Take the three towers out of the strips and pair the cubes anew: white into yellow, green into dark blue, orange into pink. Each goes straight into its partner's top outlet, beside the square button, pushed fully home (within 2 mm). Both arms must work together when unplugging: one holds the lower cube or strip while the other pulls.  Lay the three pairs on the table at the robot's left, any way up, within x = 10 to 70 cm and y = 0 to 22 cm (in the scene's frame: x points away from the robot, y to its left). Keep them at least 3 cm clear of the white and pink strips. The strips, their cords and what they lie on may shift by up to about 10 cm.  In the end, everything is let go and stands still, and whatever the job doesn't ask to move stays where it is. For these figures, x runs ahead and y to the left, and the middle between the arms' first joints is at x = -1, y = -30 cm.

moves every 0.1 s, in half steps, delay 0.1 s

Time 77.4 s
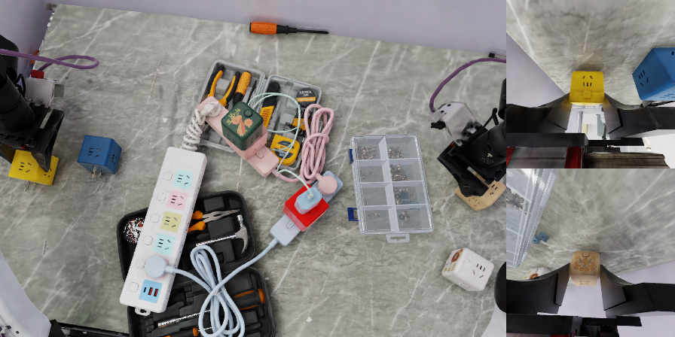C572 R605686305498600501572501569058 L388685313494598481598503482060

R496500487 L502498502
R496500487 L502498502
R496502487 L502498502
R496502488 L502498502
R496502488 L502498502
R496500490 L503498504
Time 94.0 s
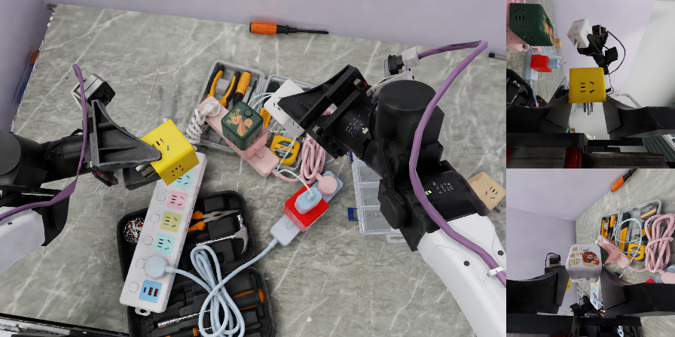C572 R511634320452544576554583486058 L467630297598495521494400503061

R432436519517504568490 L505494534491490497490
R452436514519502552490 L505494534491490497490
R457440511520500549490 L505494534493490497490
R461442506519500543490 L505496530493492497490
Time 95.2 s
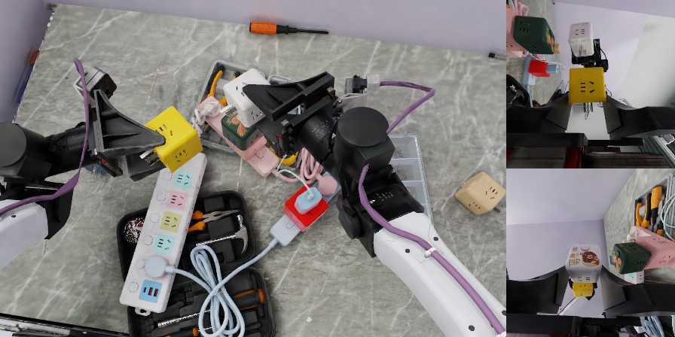C572 R496633322442521579512598483058 L468629302596494527492401508061

R489470498518498511490 L499498496
R496464499518500509490 L499496496
R496462499517500507490 L499498496
R498464498517500507490 L499498496
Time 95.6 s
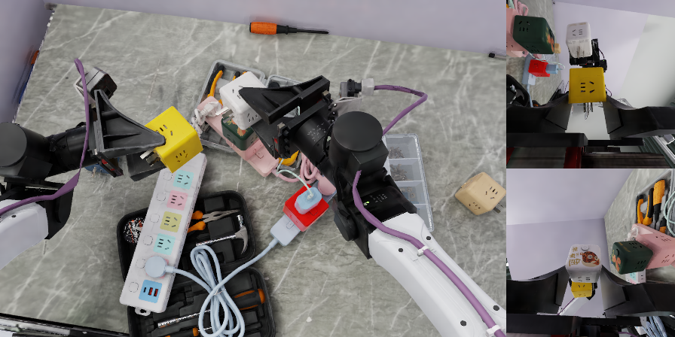C572 R495634322441520579510598482058 L468629302596494527492401508061

R498464498517500507490 L499498496
R497466496517498507490 L499498496
R498468498513498506490 L499498496
R498472498511500504490 L499498496
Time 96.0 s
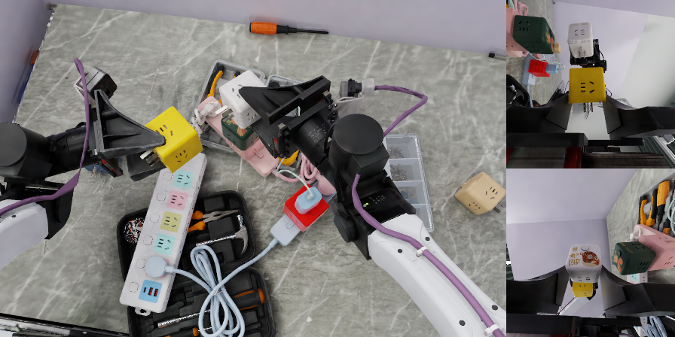C572 R495632322441516579508599486058 L468629302596494527492401508061

R498478498509500503490
R498484498506500501490
R500490498
R502494500
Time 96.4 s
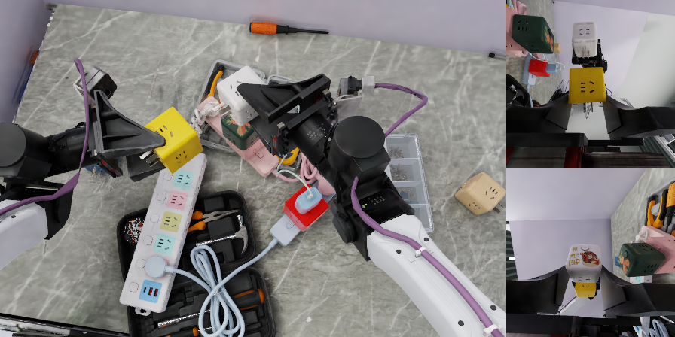C572 R494630322441512579507599490058 L468629302596494526492401507061

R504498499
R504498499
hold
hold
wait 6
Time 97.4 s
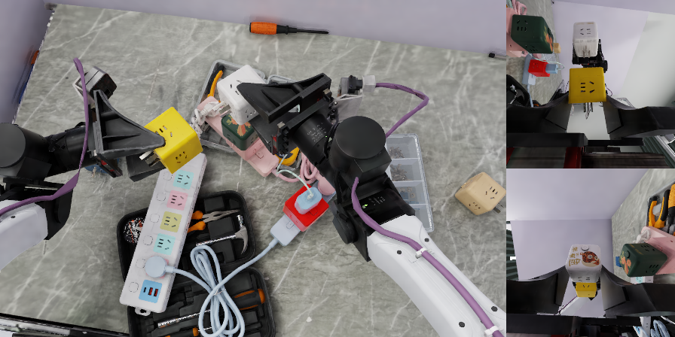C572 R494629322441511580506599490058 L468629302596494526492401506061

hold
R500506500
R498504500
hold
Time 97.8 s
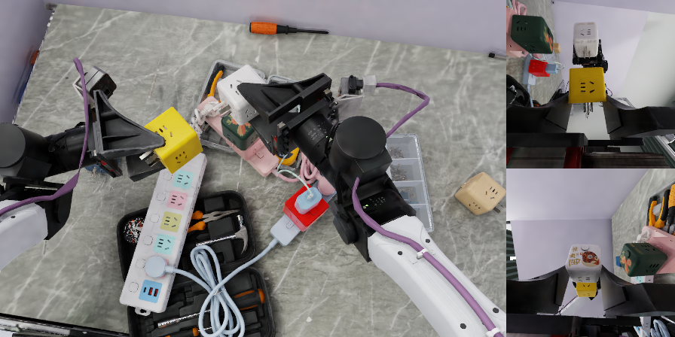C572 R494629322441512580506599490058 L468629302596494526492401506061

hold
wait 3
R490500491501496504490
R481500483501494504490
R476500478503492506490
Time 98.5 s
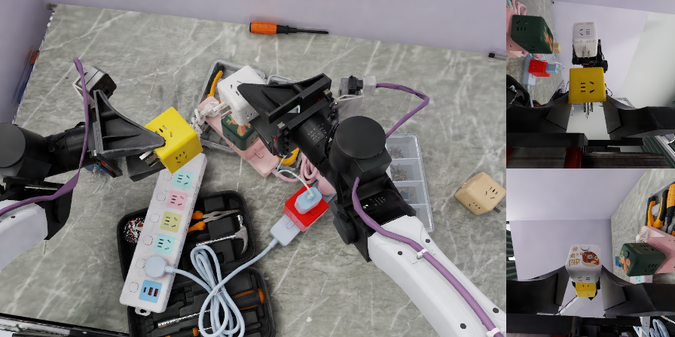C572 R494630322441513580507599490058 L468629302596494526492401506061

R471494474503492506490
R472486476505492507490
R476480480506492509490
R481478483508494509490
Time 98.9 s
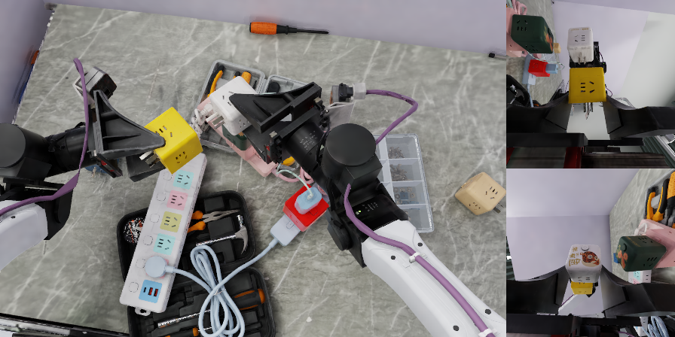C572 R491632319439514578508599489058 L468629302596494526492401506061

R481478485506494509490
R479478483506494509490
R479478483506494509490
R486480486503496508490
